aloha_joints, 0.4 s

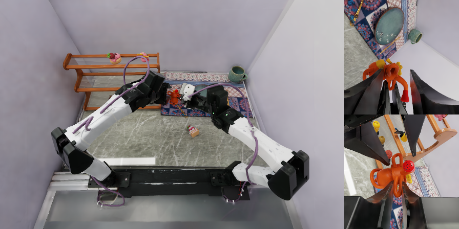R joints 33 70 56 1 -23 -37, 314 -47 295, 54 82 -21, 77 -38 52, 15. L joints -44 91 92 -46 -18 -113, 339 12 296, 70 -25 -66, 66 -11 74, 45. Camera -122 8 859, 52 -2 -86, -2 -100 2
[-0.759, 1.584, 1.603, -0.804, -0.308, -1.971, 0.51, 0.568, 1.217, 0.974, 0.021, -0.396, -0.637, 0.17]

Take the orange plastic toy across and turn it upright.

[-0.754, 1.473, 1.602, -0.911, -0.303, -1.956, 0.51, 0.569, 1.224, 0.985, 0.023, -0.394, -0.611, 0.00]
